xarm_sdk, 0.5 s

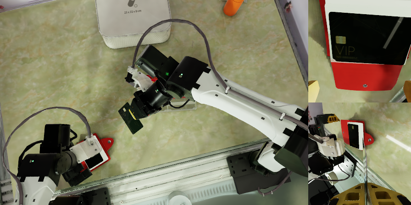R 229 52 167, -27 68 -68, 22 -64 -73, 1. L 147 280 52, 1 5 -100, -93 -36 -2, 92. Camera 144 17 808, 16 -4 -99, -23 -97 0
right.set_servo_cartesian([228.5, 51.6, 167.1, -132.8, 1.3, 20.6])
right.set_gripper_position(5)
left.set_servo_cartesian([147.3, 279.6, 52.0, -178.6, 2.6, -69.1])
left.set_gripper_position(839)

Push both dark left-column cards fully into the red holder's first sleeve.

right.set_servo_cartesian([228.5, 51.6, 167.0, -132.8, 1.3, 20.6])
right.set_gripper_position(0)
left.set_servo_cartesian([142.4, 274.1, 55.5, -180.2, 0.1, -70.5])
left.set_gripper_position(850)
